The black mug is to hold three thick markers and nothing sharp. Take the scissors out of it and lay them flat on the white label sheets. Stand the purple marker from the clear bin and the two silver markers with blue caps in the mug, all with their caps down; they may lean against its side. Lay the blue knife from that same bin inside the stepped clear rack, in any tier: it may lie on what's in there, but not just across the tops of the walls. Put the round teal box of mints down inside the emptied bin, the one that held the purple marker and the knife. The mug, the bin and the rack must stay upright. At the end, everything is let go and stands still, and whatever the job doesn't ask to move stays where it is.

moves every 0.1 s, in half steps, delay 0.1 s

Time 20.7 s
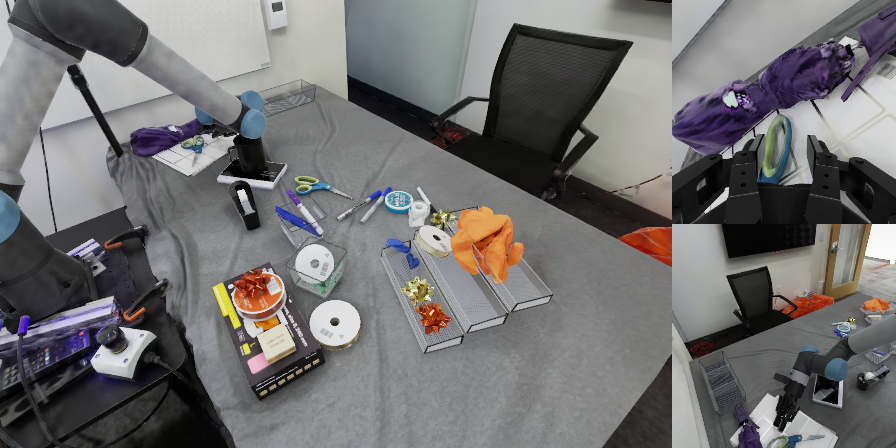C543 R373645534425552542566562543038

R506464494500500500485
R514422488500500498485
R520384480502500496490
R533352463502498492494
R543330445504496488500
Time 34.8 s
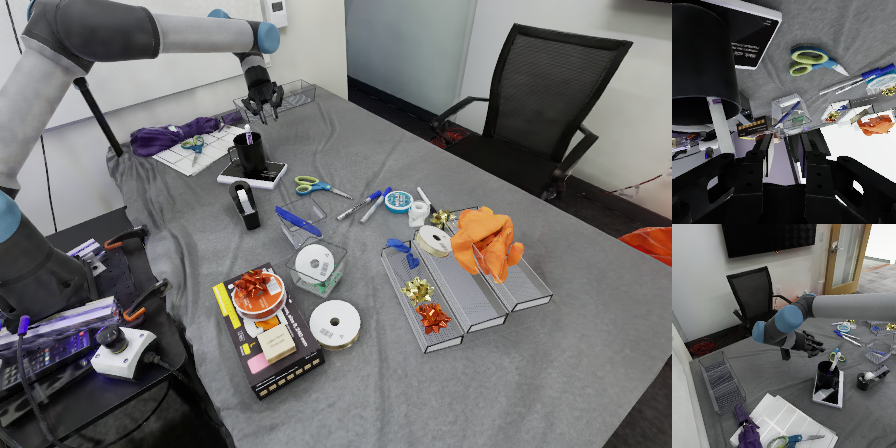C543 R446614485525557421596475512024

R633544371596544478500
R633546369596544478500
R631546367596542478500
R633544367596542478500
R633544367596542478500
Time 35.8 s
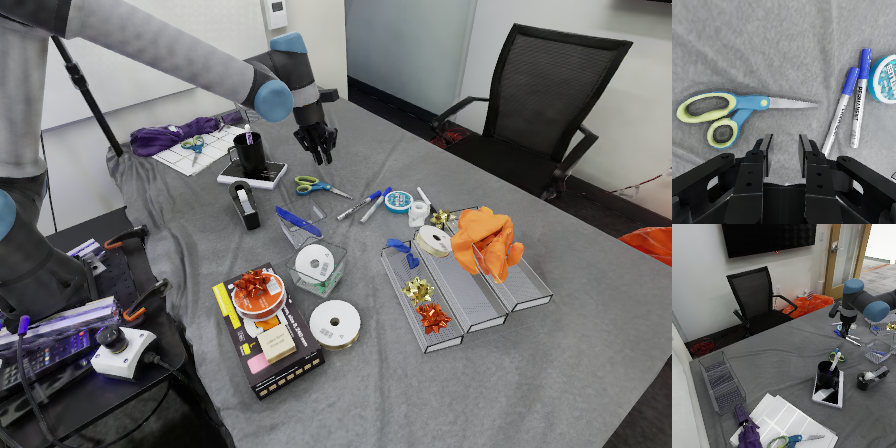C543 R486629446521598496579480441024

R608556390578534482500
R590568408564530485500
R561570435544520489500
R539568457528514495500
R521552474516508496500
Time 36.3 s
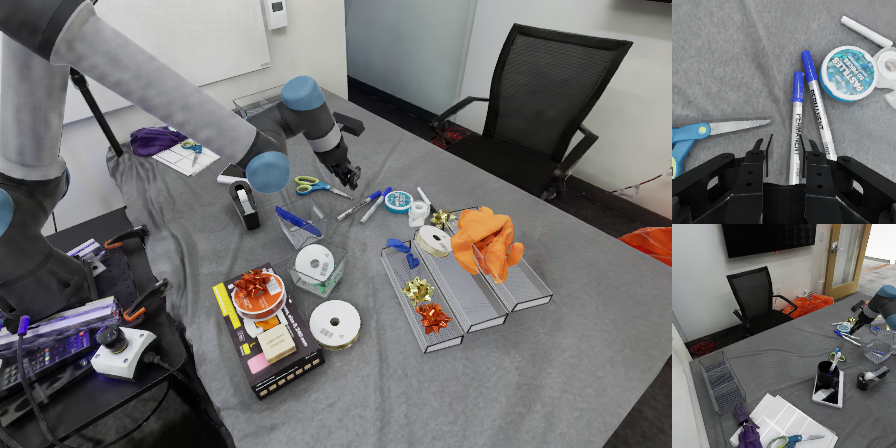C543 R499636433530592524568497427024

R510536486508504498500
R504524492
R500516496
R500512498
R498508498
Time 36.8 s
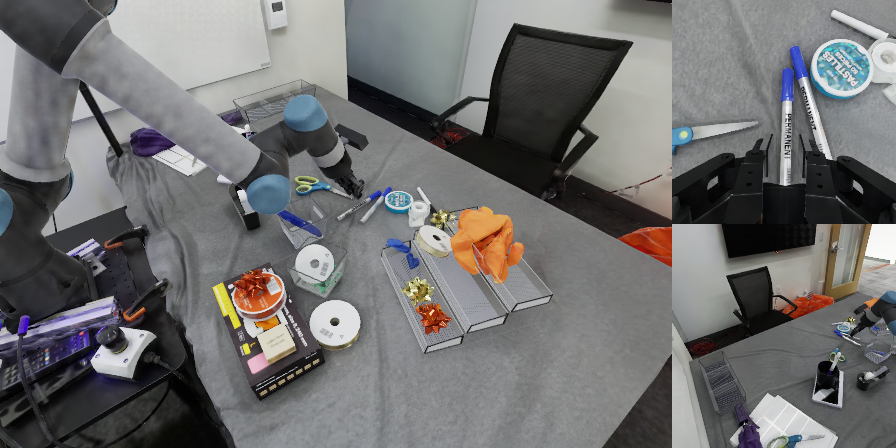C543 R501641430532591528566500425024

R500506498
R500504498
hold
hold
hold
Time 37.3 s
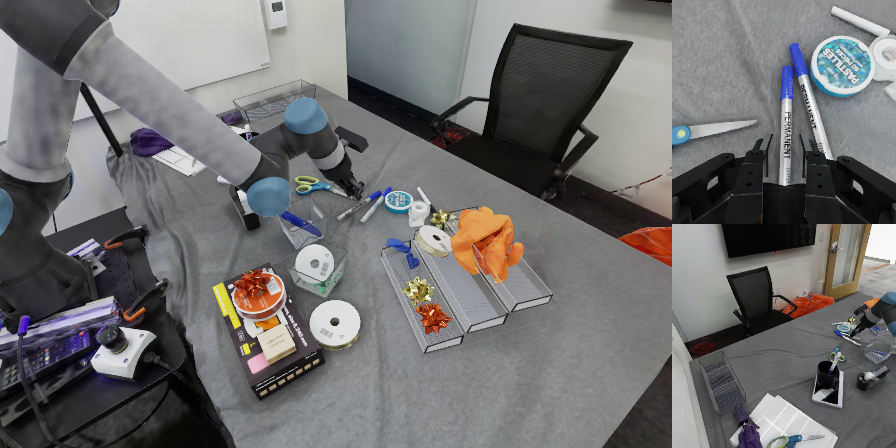C543 R501642430532591528566500425024

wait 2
R502514502500500500508
R504530504500500500508
R506546504500500500508
R508556506500500500508
R508556506
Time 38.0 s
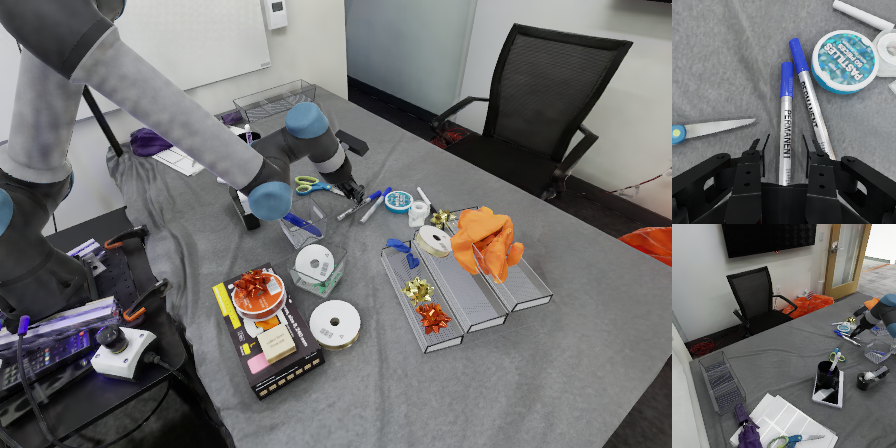C543 R501646430532591528566500425032

R508550506
R506536506
R504522506
R504510506
R504504504
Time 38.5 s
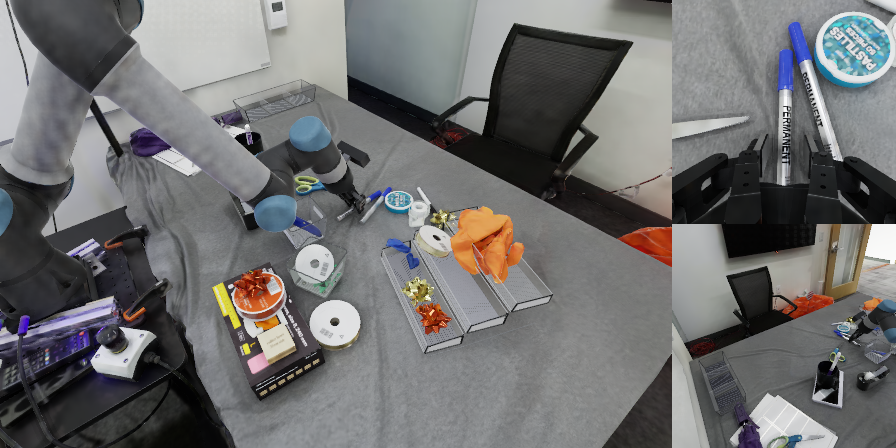C543 R502652430531591528566500425032

R504500504
R504498504
R502498502
hold
hold
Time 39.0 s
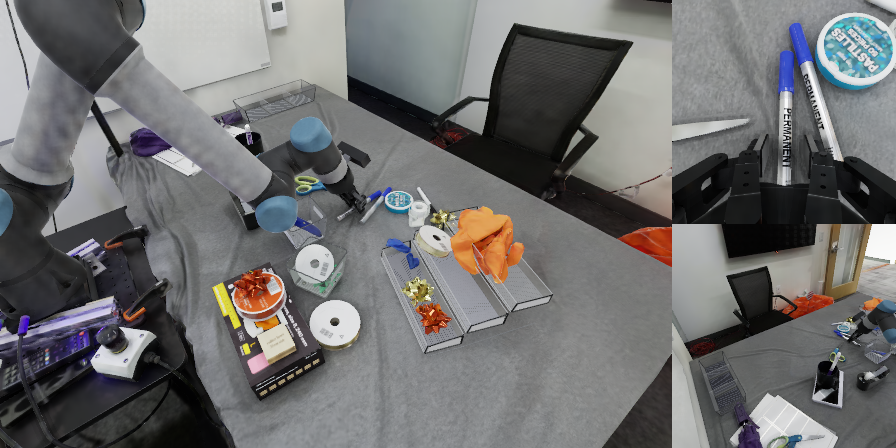C543 R502652431532591528566500425032

hold
R500500500500500500468
R500498500500500500468
R500498500500500500468
hold
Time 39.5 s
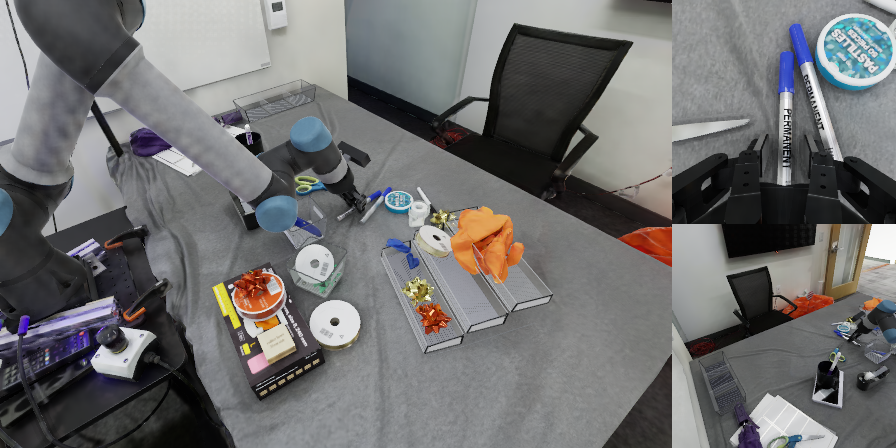C543 R502652431532591528566500425027

R500500500500500500478
R500500500500500500489
R500500500500500500489
R500482500500500500489
R500464500
R494424502496498502490
R490388504492496502490
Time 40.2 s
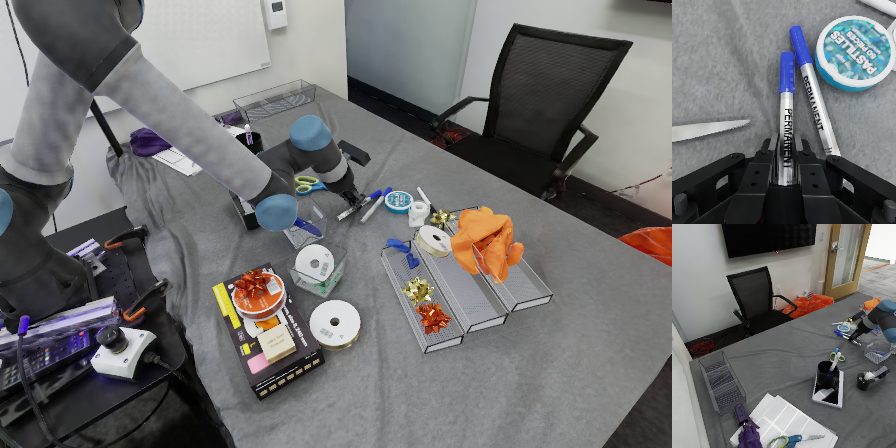C543 R502651431532591528566500425011

R476354516482490504490
R462330523472484503490
R435330549458474505490
R411336568446466507490
R388356592434460509490
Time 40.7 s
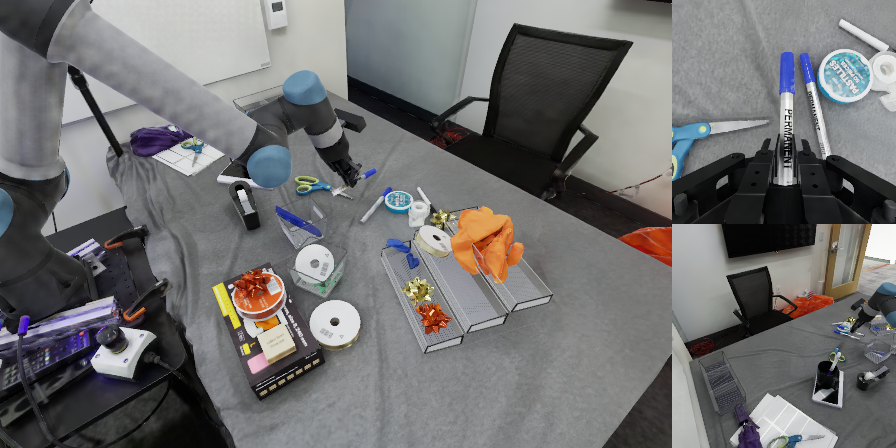C543 R498631434528594520570493429011

R372374607428456511490
R362392619424454510490
R355404625422452510490
R353412629420450510490
R351416631420450510490
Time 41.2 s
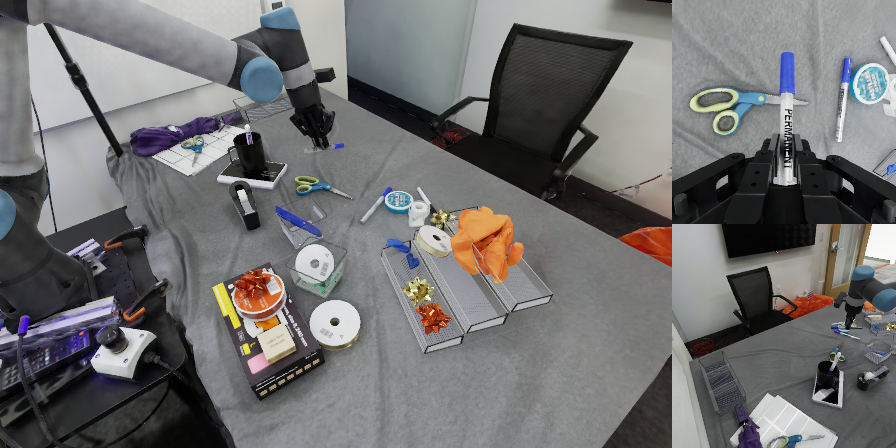C543 R479613450521597489585476453011

R351418633418450510490
R351422633418450510490
R349426631418450512490
R345430629416450512490
R342440615414448512490
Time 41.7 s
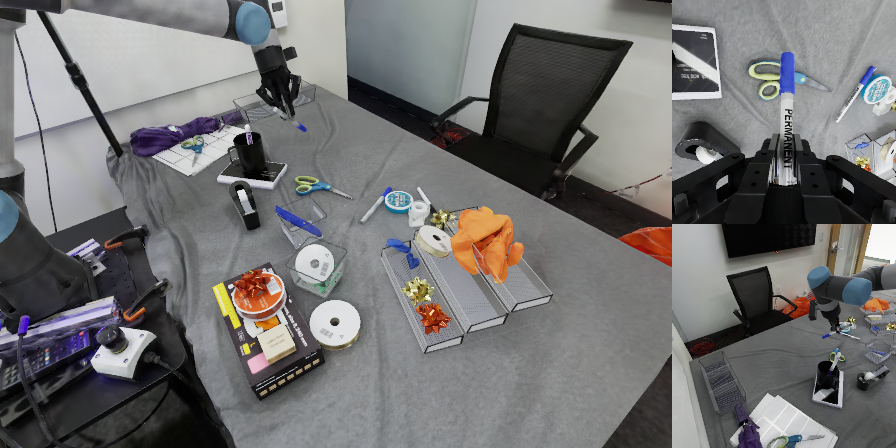C543 R455600472524585452595469492011

R338448603414448512490
R339466573416448512490
R341482549418450512490
R356500519426454511490
R372512497436460509490
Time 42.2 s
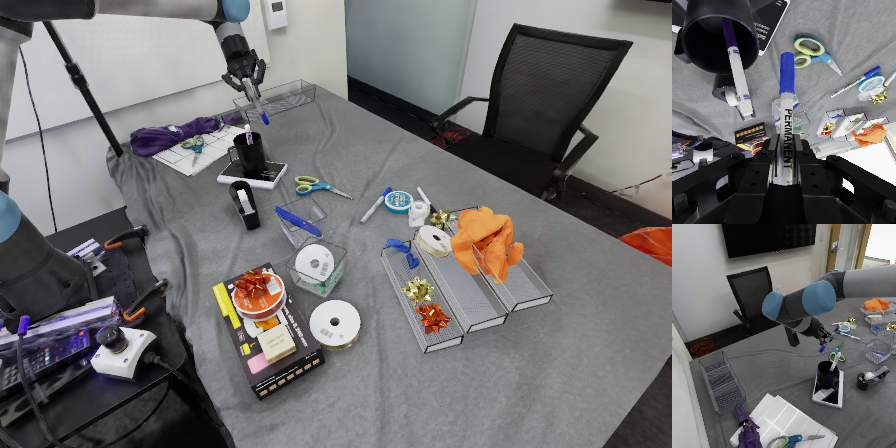C543 R431594484535560428594480529011

R398518484450468507490
R420520478462476505490
R448518481474484503490
R468514487484492502490
R484510492490496502490
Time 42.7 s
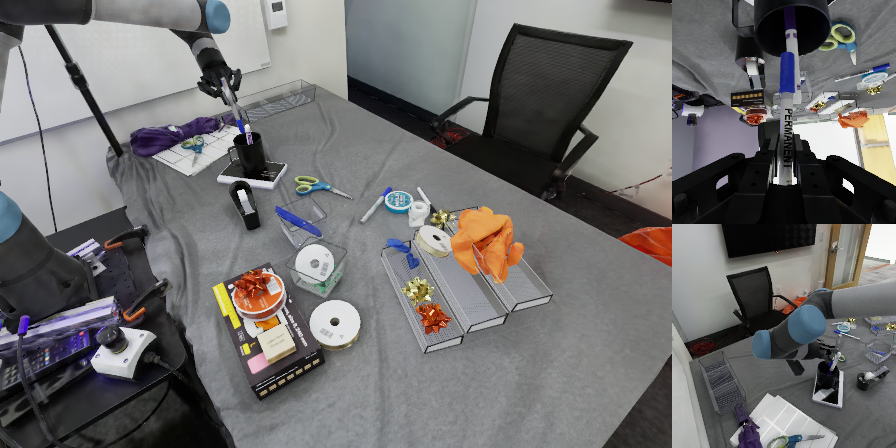C543 R419596482544545422589490544011

R492508494
R496508496
R498506496
R498506498
R498504498
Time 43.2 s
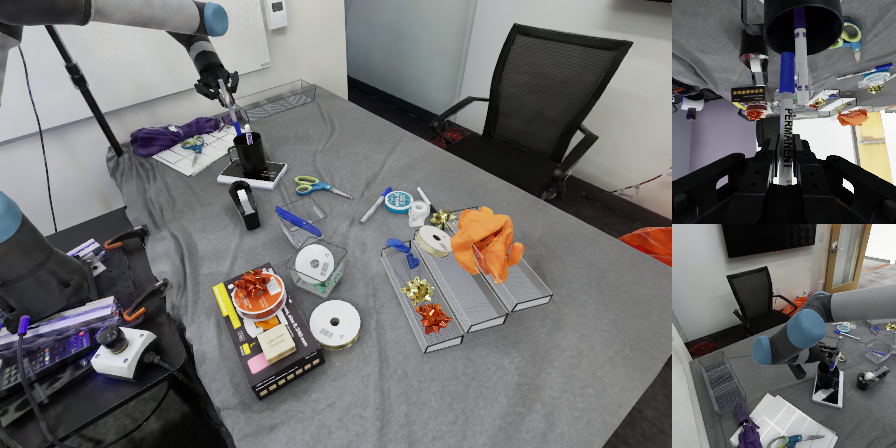C543 R417596482544543421589492546011

hold
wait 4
R500518502502500500490
R500538502504500500490
R500568502
R500590502
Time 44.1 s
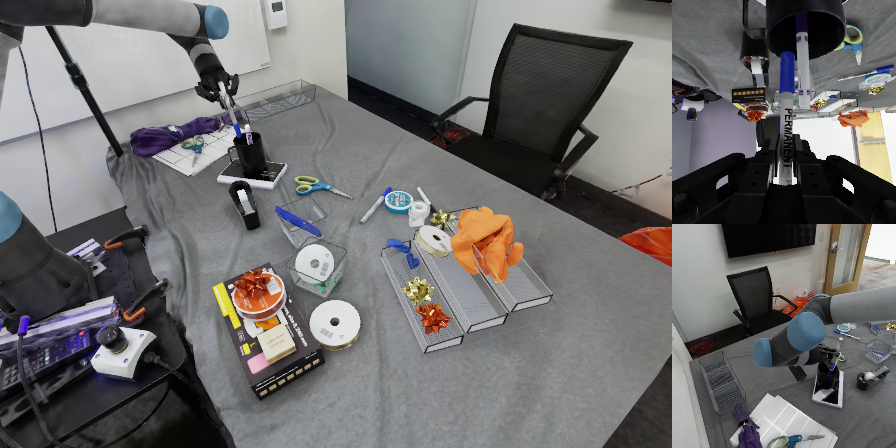C543 R417599482544543421589492546011

R500598500
R500600500
R500586500
R500572500
R500550500
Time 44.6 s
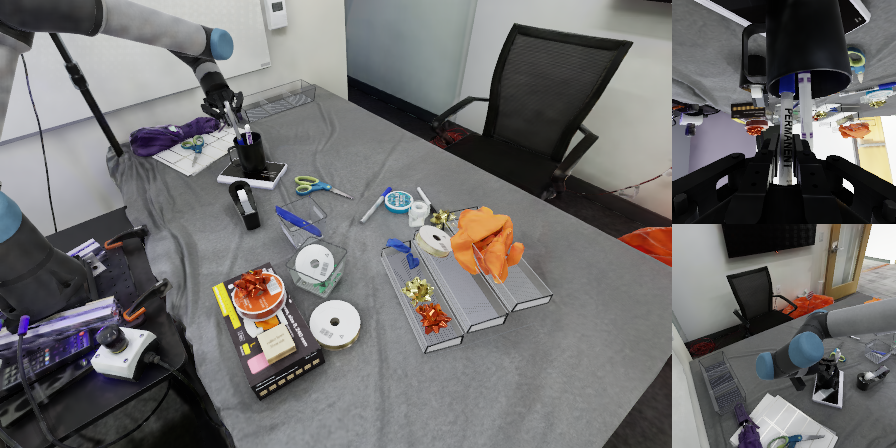C543 R417612482544544422589492546011

R500532500
R500518500
R500510500
R500504500
hold
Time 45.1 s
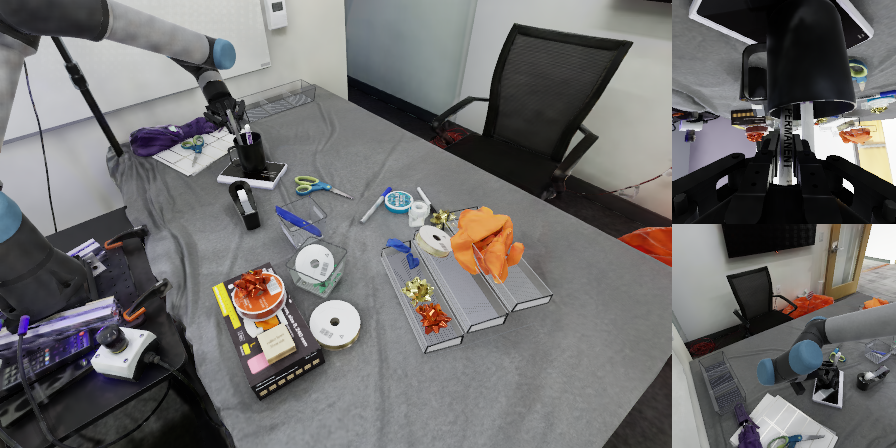C543 R417617482544544422589492546011

hold
hold
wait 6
R500496500502500500526
R500496500502500500526
R500498500502500500526
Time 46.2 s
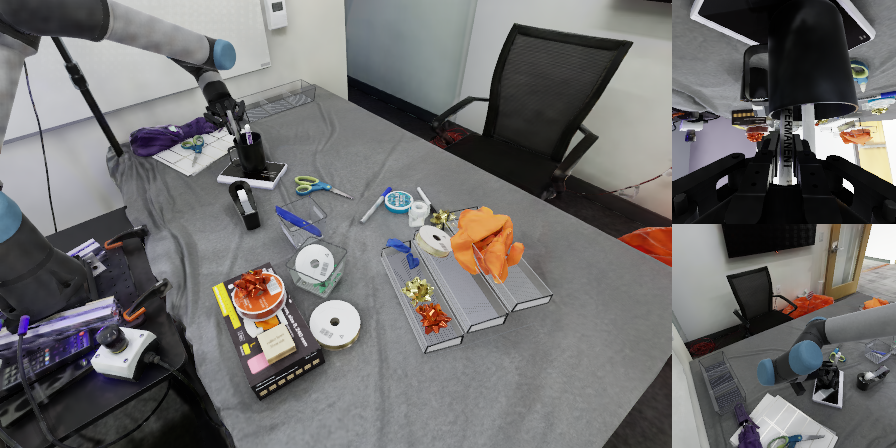C543 R417617482544544422589492546011

R500498500500500500526
R500500498500500500521
R500500498500500500507
hold
hold
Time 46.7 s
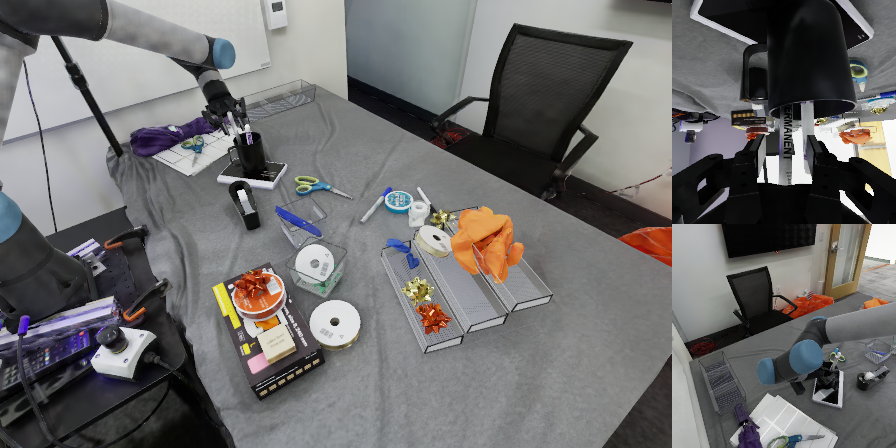C543 R417617482544544422589492546037

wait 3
R492492516
R483484532
R493458566506502500500
R504438594512506500500
R552430591530514501500
R594430580546522501500
R632460525562530499500
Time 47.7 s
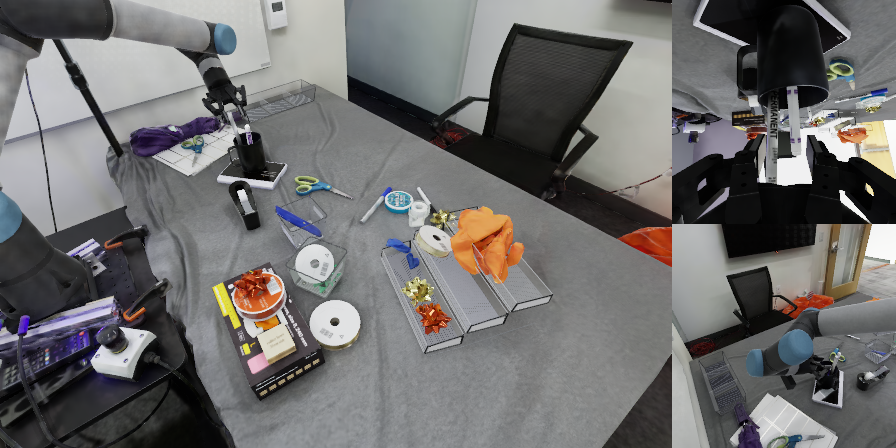C543 R418610491542549424590489543037

R659490473574536499500
R669516427578538500500
R674534397580538498500
R672546377580538498500
R669552369580538498500
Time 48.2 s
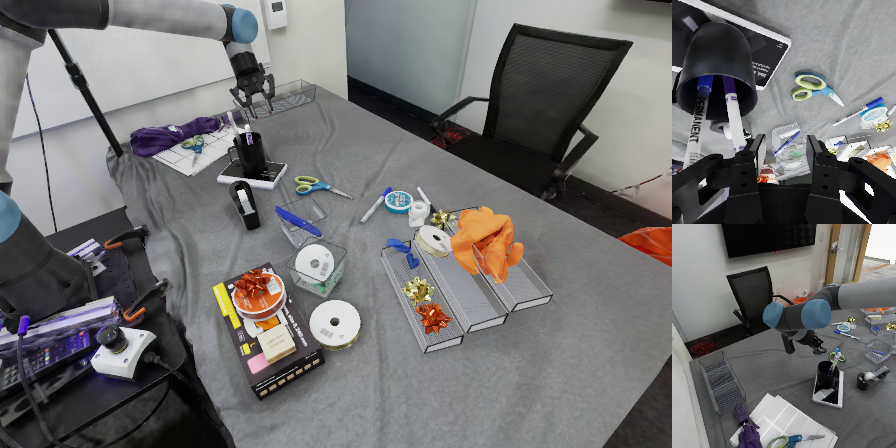C543 R441609486529574440596478520037

R667556363580538498500
R667556361578538498500
R667556361578536498500
R667556361578536498500
R667556361578536498500
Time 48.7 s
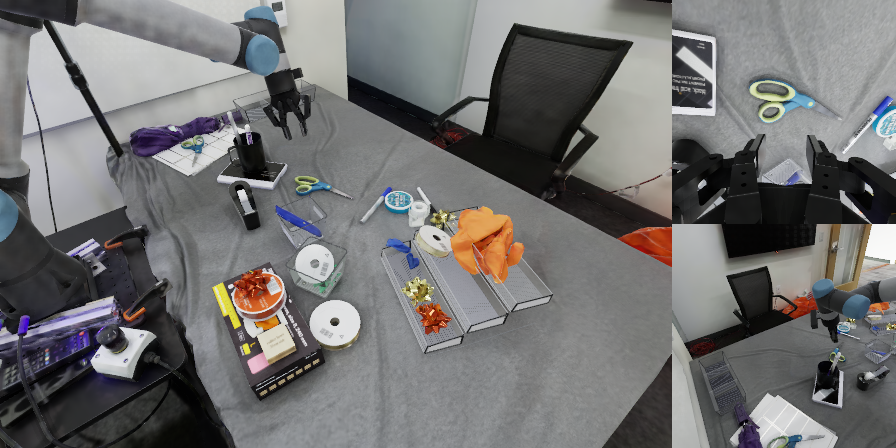C543 R468619464520594473596476487037

R667556361578536498500
R669554361578538498500
R669554361578538498500
R663558363576536498500
R659564367574536499500
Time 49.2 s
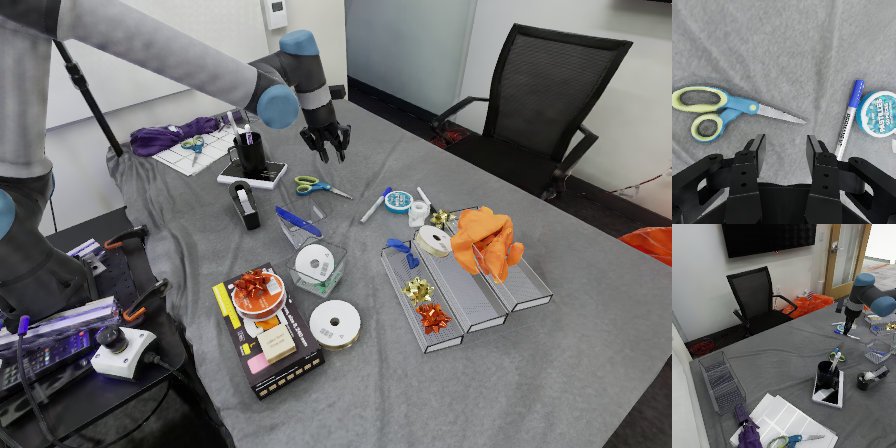C543 R494627444519598509591486460037

R632576387562530499500
R610584406552524499500
R575582435536516501500
R549576459524510500500
R528556477514506500500
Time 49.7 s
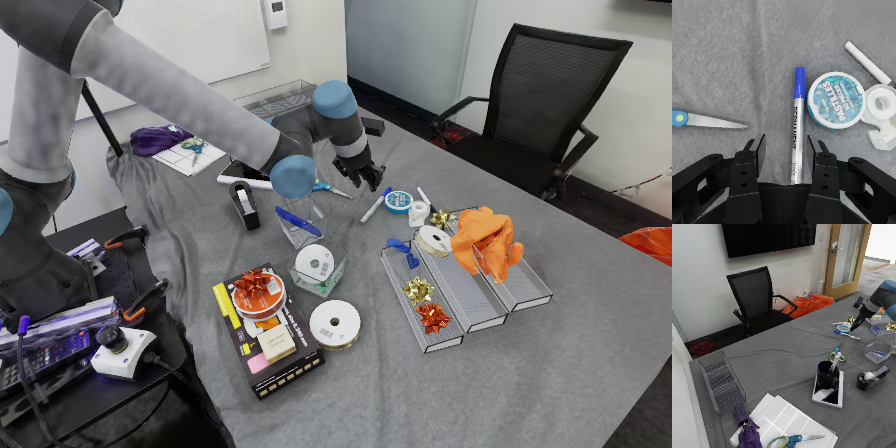C543 R510636430522592532585498447037

R514538488506504500500
R508524496
R504514498
R502510500
R502508500
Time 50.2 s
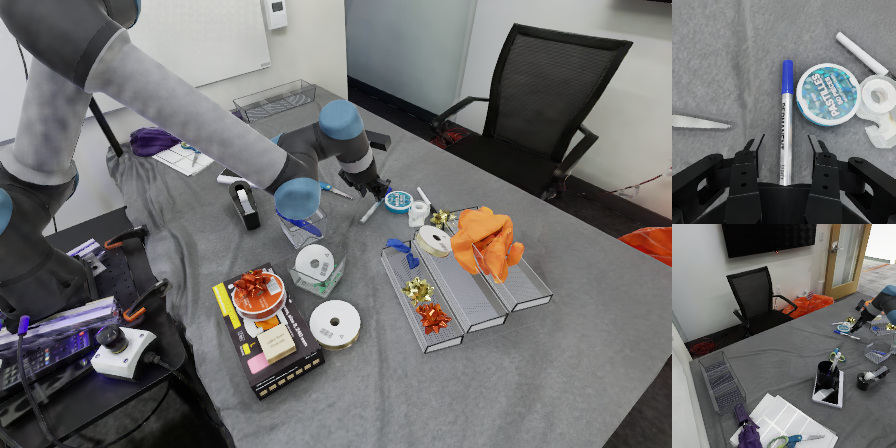C543 R512641428523591535584500445037

R502506500
R502504500
hold
hold
hold
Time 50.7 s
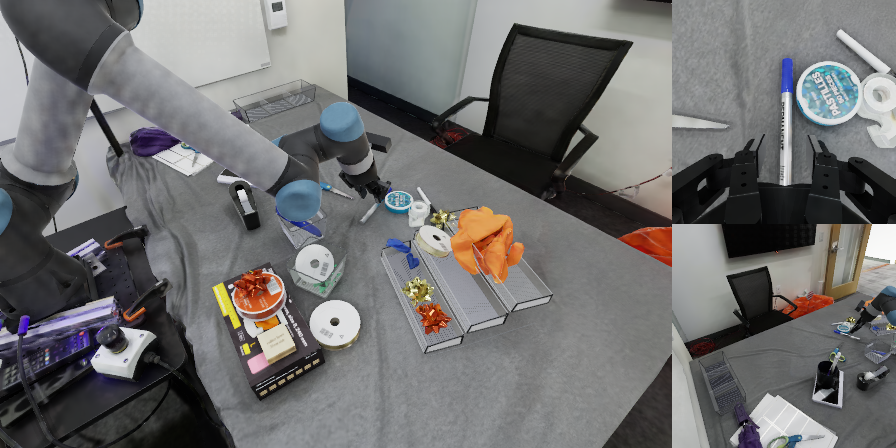C543 R513642428523591535584500445037

hold
R500514502500500500495
R502532504500500500495
R504546506500500500495
R504558508
R504556508
R502552508
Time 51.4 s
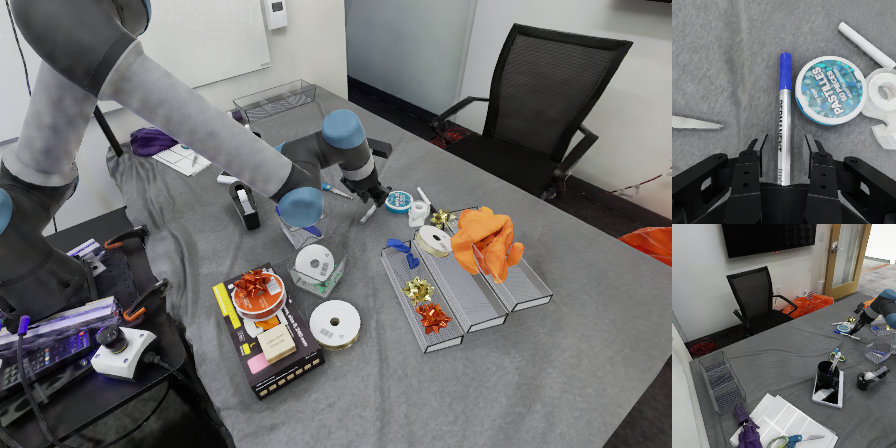C543 R513647428523591535583500445032

R502538508
R500524506
R500514506
R498506504
R498502504
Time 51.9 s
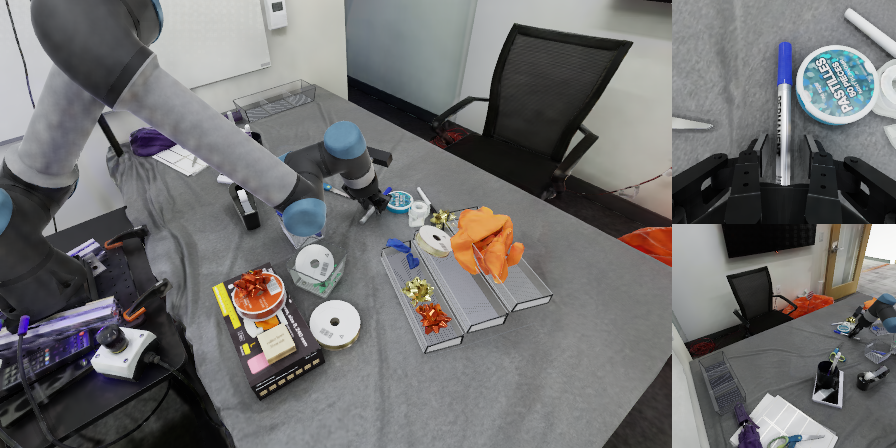C543 R514652428523591535583500445032

R498500504
R498500504
hold
hold
R498500500500500500468
R500500500500500500468
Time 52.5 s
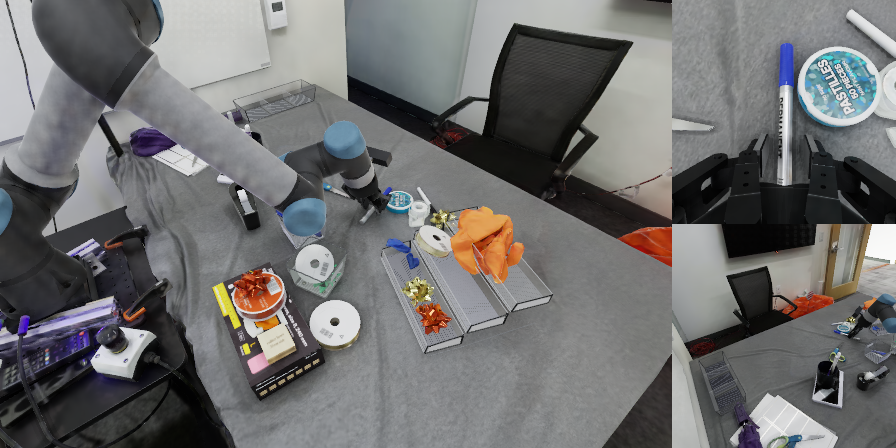C543 R514652429523591535584500445032

R500500500500500500468
hold
R500500500500500500478
R500502500500500500488
R500500500500500500488
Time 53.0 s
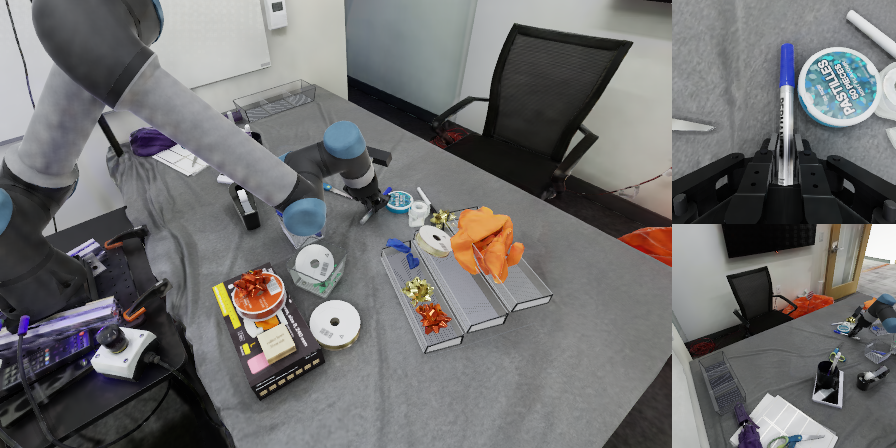C543 R514652429523591535584500445012

R500482500500500500488
R498462500
R494416504496496500490
R488376506490494500490
R470340519476484500490
R453316531464478499490
R421318554448468499490
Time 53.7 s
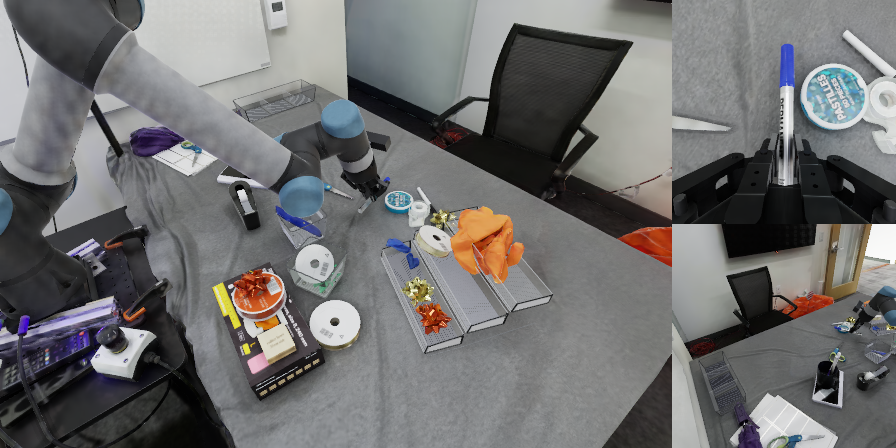C543 R512641430522592532585498447012

R393328574434460499490
R366350591424452498490
R348368603416448498490
R338384611412444498490
R332394615410444498490
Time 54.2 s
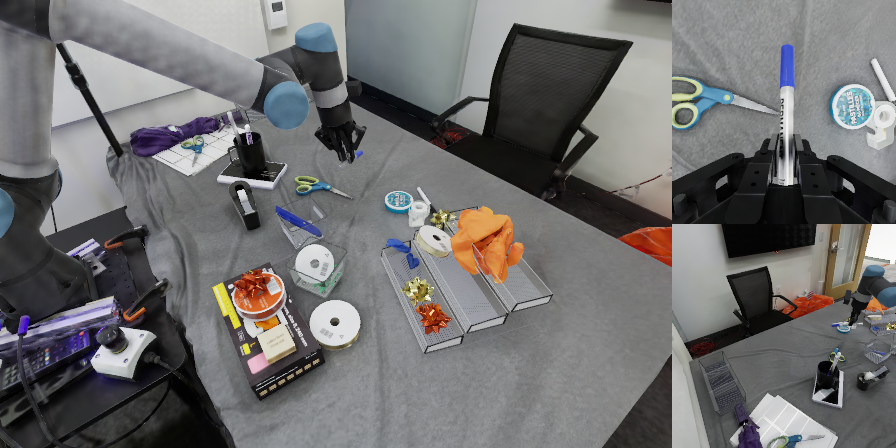C543 R495618441517598503594484469012

R330400619410444498490
R328404621410442498490
R328404623410442498490
R328406623408442498490
R327410625408442498490
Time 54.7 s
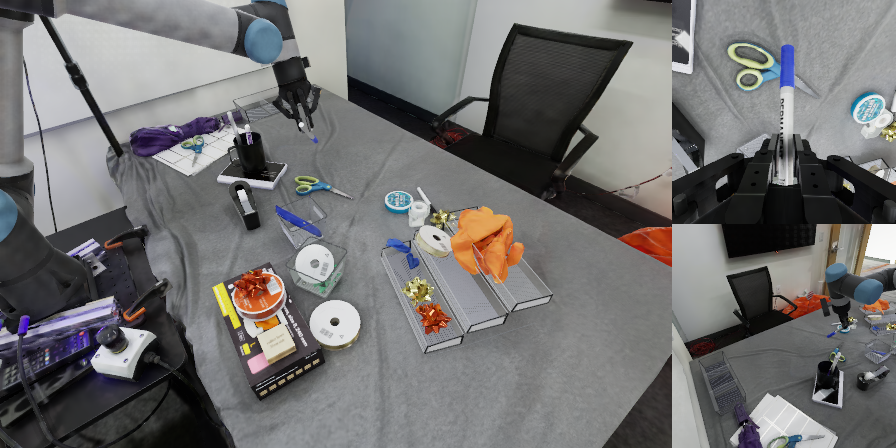C543 R470605459522590463598479507012

R327416627408442498490
R331432625410442498490
R336446623410444498490
R354468609420448498490
R372488597428454499490
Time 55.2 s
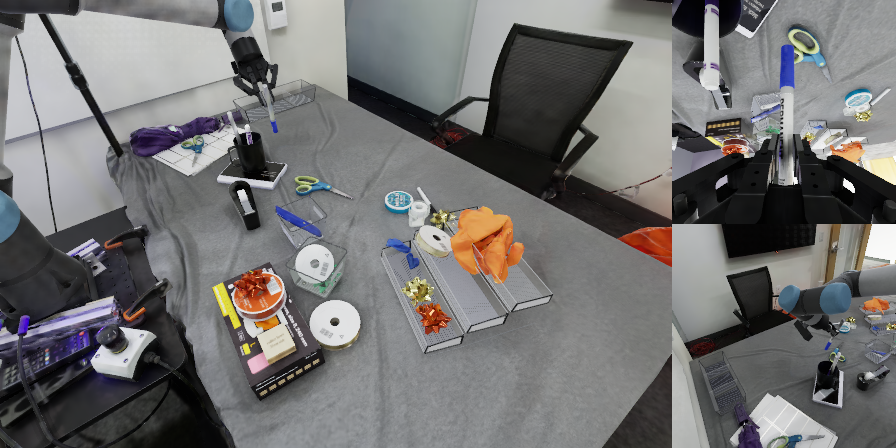C543 R444594477538565434590491543012

R402504576444464499490
R427514557456472499490
R453514537472482499490
R472510521482488500490
R486504512492494500490
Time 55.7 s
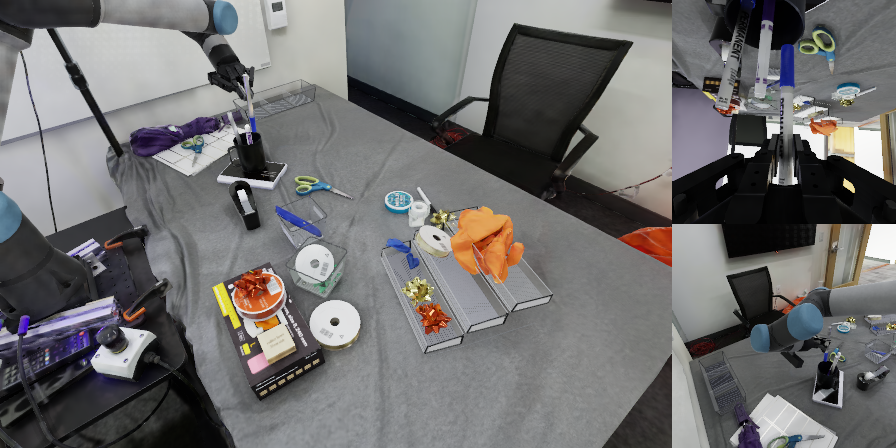C543 R429595488551544426580506559012

R494502506
R498500504
hold
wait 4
R500518500
R500538500
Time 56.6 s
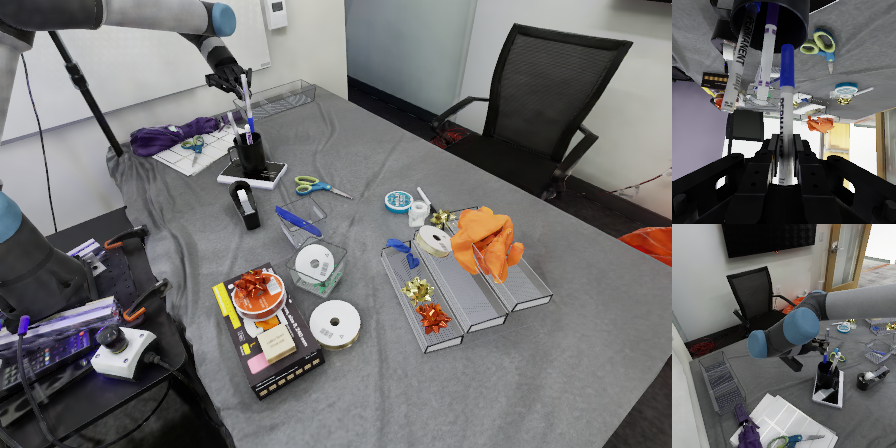C543 R428595489552543426580507560012

R500566500502500502490
R500590500
R500598498
R500600498
R500586496
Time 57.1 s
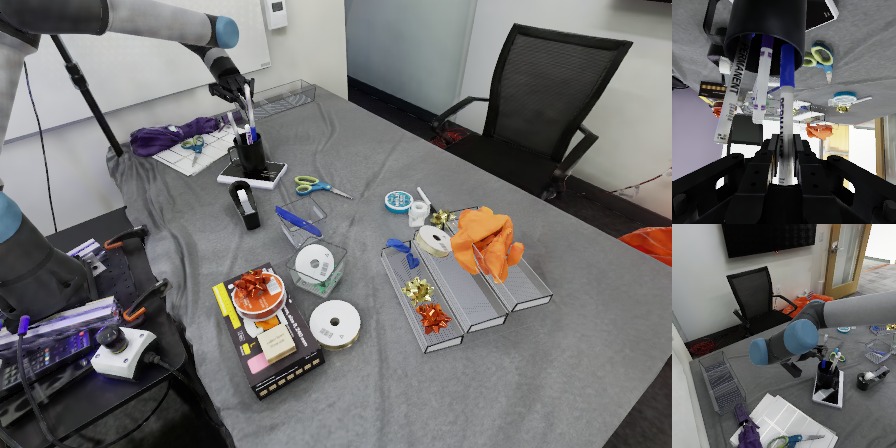C543 R428606490552544427579506561012

R498574496
R498552496
R498536496
R498522496
R500514496
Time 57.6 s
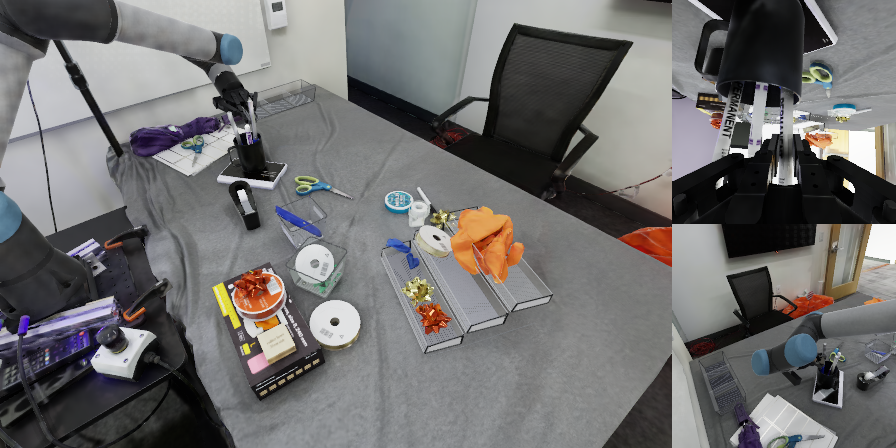C543 R428614490552544427579507561012

R500508496
R500506496
R500504496
hold
hold
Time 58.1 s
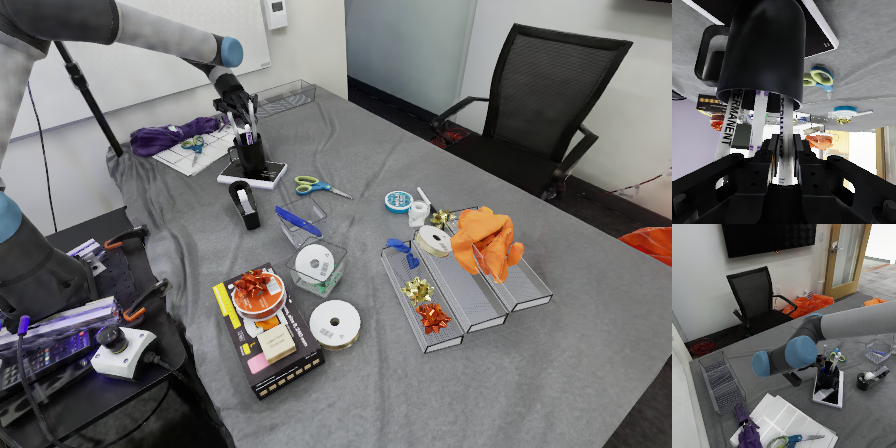C543 R428615489552544427579507560012

hold
R500496500500500498525
R500496500500500498525
R500496500500500498525
R500496500500500500525
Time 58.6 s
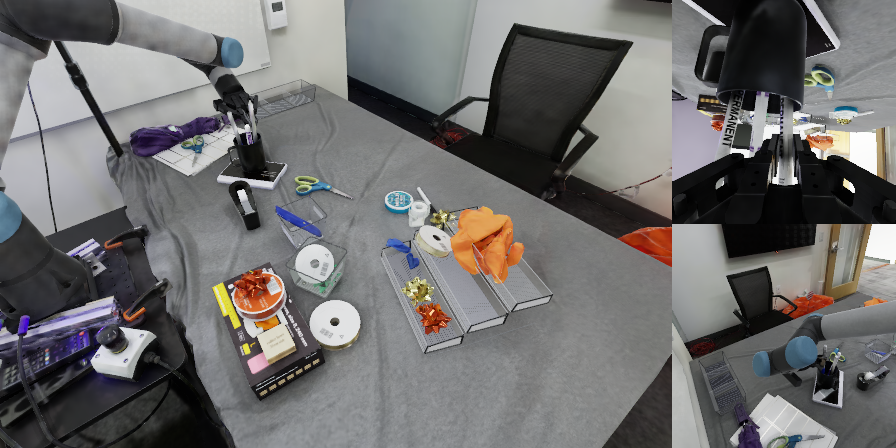C543 R428615489552544427580507560014

R500496502500500500520
R500498502500500500506
hold
hold
hold
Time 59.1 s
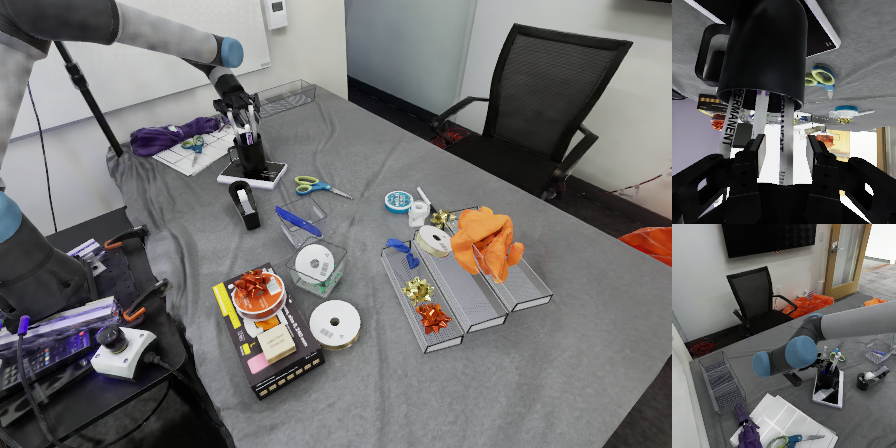C543 R428615489552544426580507560037

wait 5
R490494512
R481486526
R473448535504508498500
R469414541506516496500
R473370531512528490500
R480336520516540488500
R496334490524556482500
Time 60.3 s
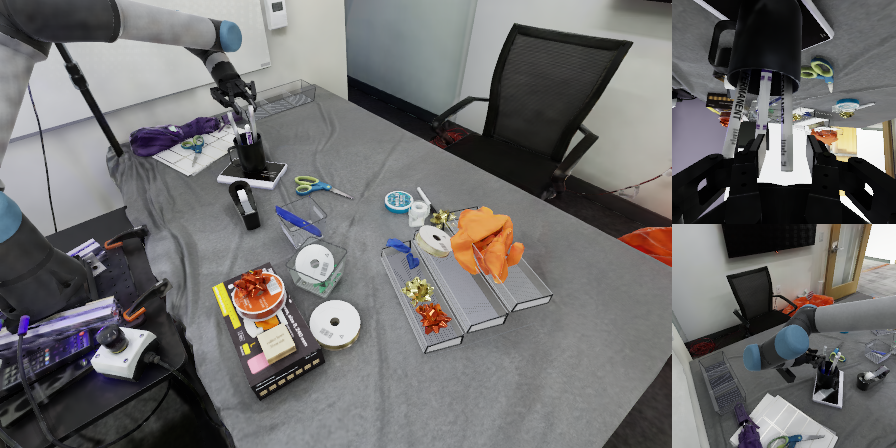C543 R425605494548545425583504556037

R509340462530568479500
R527386431535580475500
R542426407537586473500
R552472387539590471500
R561506373539592471500
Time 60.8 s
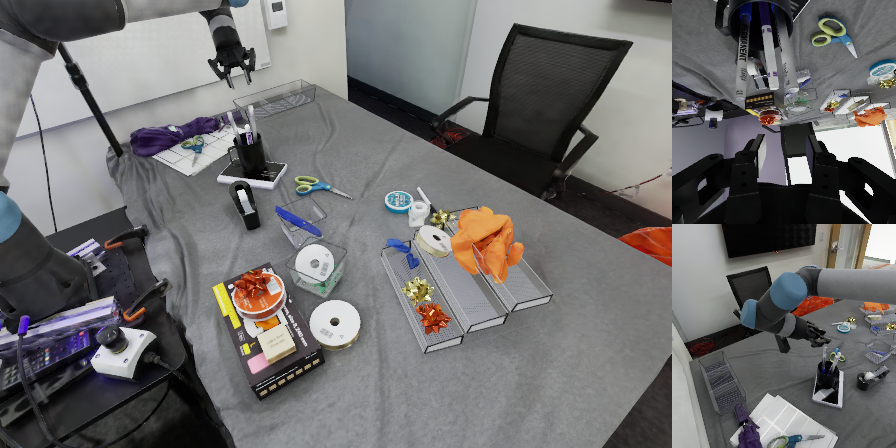C543 R427586488526553419596487523037

R567534363541592471500
R569552357541592471500
R571562355541592471500
R573568353541592471500
R573572353541592471500
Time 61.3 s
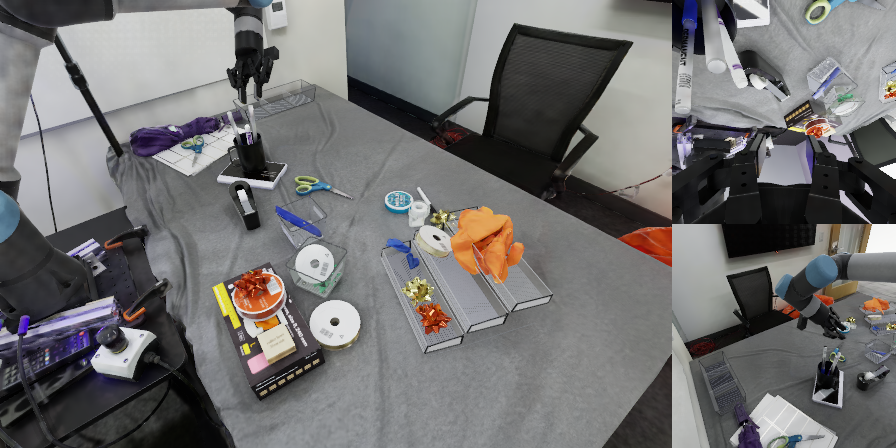C543 R437591468498567426592473473037

R573572351541592471500
R573572351541592471500
R573572353541592471500
R573572353541594471500
R575572353541594471500
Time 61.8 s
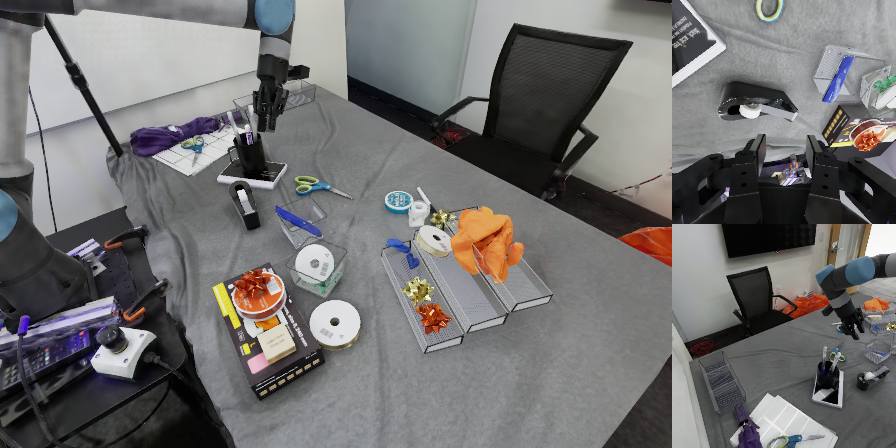C543 R448602447479583448564472429037

R575572353541592471500
R575572355541592471500
R573570359539588471500
R571566365539586473500
R560556383532574477500
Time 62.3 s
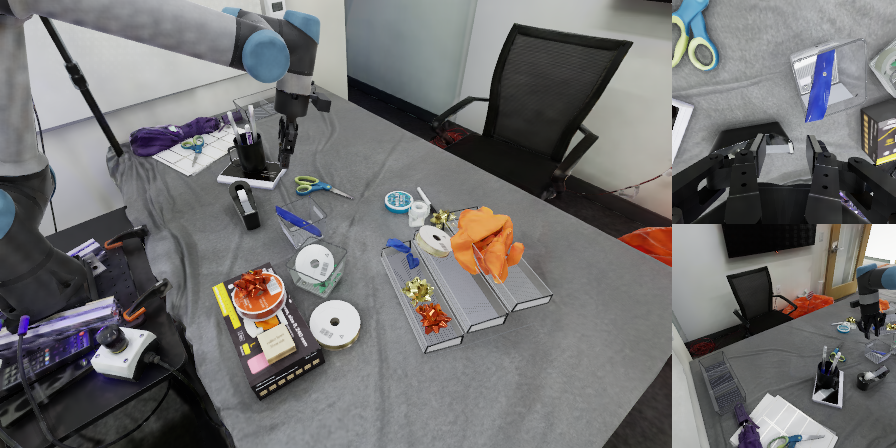C543 R460613425474594479519483403037

R550546401528562481500
R542538419522552484500
R533532431518544486500
R523522450512530490500
R515514466508520492500
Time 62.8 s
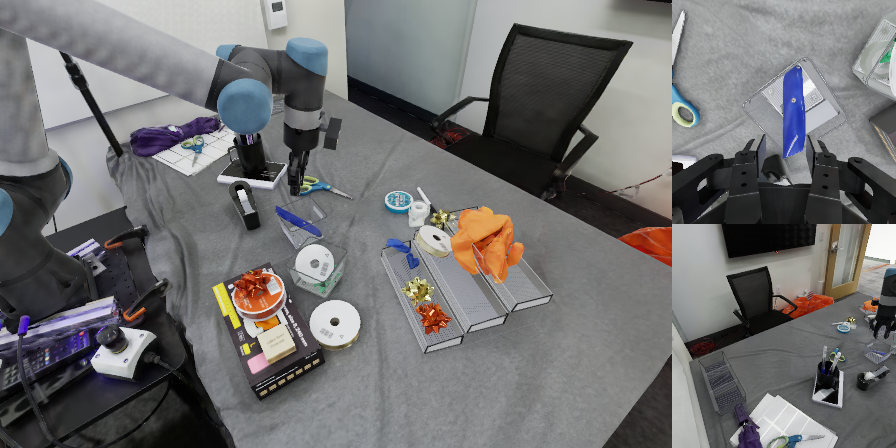C543 R468621410481598501485498401037

R506506480506510496500
R502502490502506498500
R500500494
R498498496
hold
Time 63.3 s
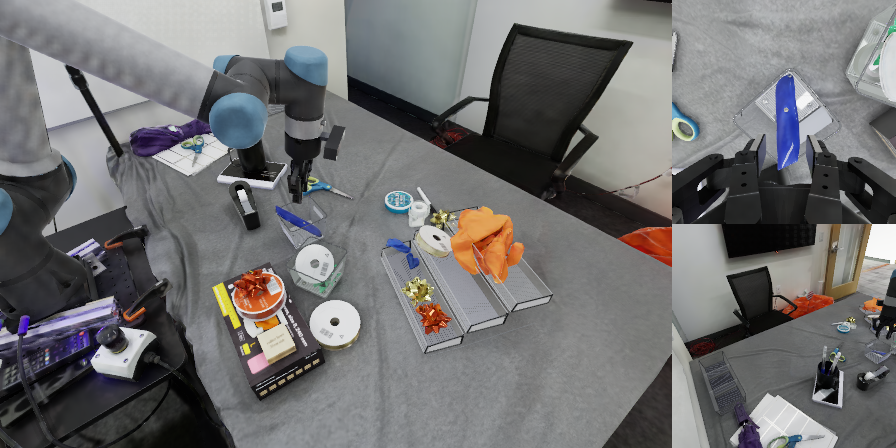C543 R469622408483598503480500402037

hold
hold
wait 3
R498514502
R494528504500498500500
R488554504500496500500
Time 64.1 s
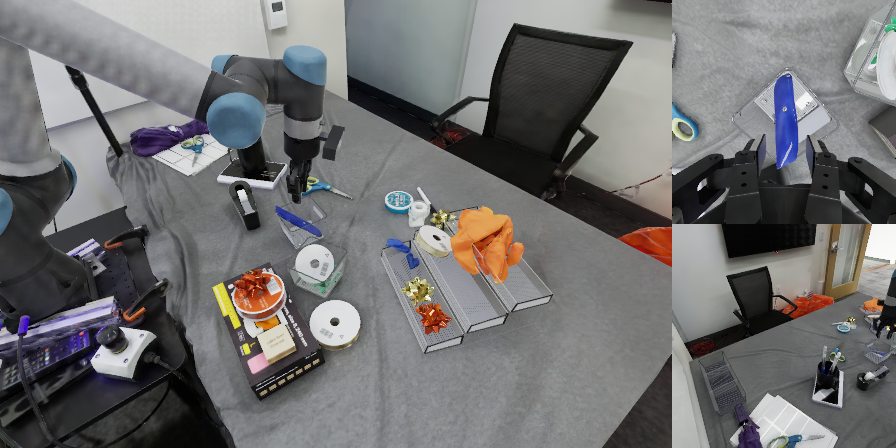C543 R469622408483598503479500402037

R482578506500494500500
R480594506
R478602508
R480594506
R482584506
